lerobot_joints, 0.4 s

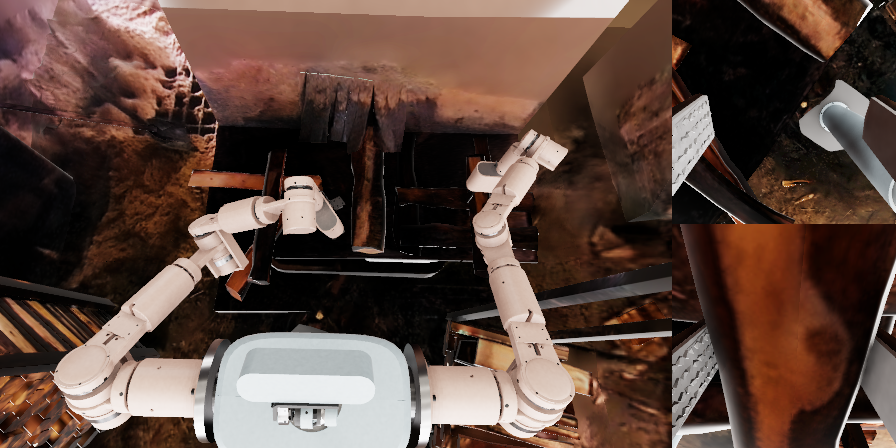R joints -30 87 153 -40 -53 88 -35, 564 -515 105, -9 1 -100, -4 -100 -1, 67. L joints -147 -112 154 -86 -43 110 -30, 414 -11 275, 12 -18 -98, -83 -56 0, 82. Camera 76 -30 1238, 32 0 -95, 2 -100 1
{"right_j1.pos": -29.7, "right_j2.pos": 86.8, "right_j3.pos": 153.3, "right_j4.pos": -39.7, "right_j5.pos": -52.7, "right_j6.pos": 87.9, "right_j7.pos": -35.3, "right_grip.pos": 82, "left_j1.pos": -146.7, "left_j2.pos": -111.9, "left_j3.pos": 154.1, "left_j4.pos": -85.9, "left_j5.pos": -43.2, "left_j6.pos": 110.3, "left_j7.pos": -29.9, "left_grip.pos": 99}

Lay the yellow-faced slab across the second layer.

{"right_j1.pos": -29.3, "right_j2.pos": 85.9, "right_j3.pos": 156.1, "right_j4.pos": -38.5, "right_j5.pos": -55.1, "right_j6.pos": 86.8, "right_j7.pos": -38.6, "right_grip.pos": 31, "left_j1.pos": -146.7, "left_j2.pos": -111.9, "left_j3.pos": 154.1, "left_j4.pos": -85.9, "left_j5.pos": -43.2, "left_j6.pos": 110.3, "left_j7.pos": -29.9, "left_grip.pos": 100}
